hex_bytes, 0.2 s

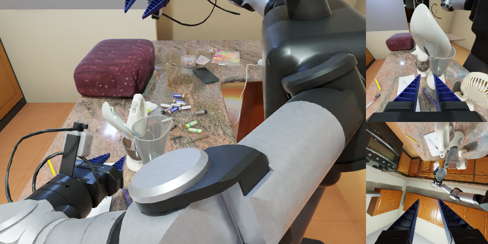R -124 172 725, -39 50 -77, 92 22 -32, 50. L -154 413 436, 26 23 94, 97 -2 -26, 37. Camera 588, 0 59 81, 100 0 0

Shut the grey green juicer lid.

8008008008008008008519B67647D89367447C0E06
